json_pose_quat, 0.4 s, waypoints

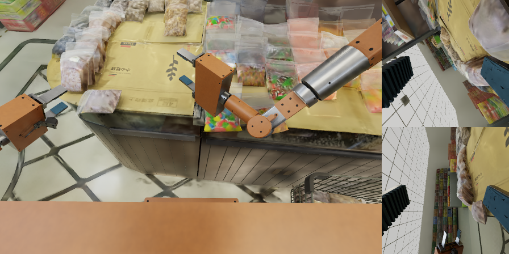R 504 26 209, 73 69 1, 1 0 -100, 88. L 412 385 167, 90 -41 -17, 6 49 -87, 80. Base. Camera 63 0 575, 53 0 -85, 1 -100 0
{"right": {"position": [0.504, 0.026, 0.209], "rotation": [0.651, -0.648, 0.277, -0.283], "gripper": 0.088}, "left": {"position": [0.412, 0.385, 0.167], "rotation": [0.469, -0.246, 0.726, -0.439], "gripper": 0.080}, "base": [0.000, 0.000, 0.000]}

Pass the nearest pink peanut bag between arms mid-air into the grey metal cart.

{"left": {"position": [0.426, 0.386, 0.065], "rotation": [0.446, -0.449, 0.610, -0.478]}}
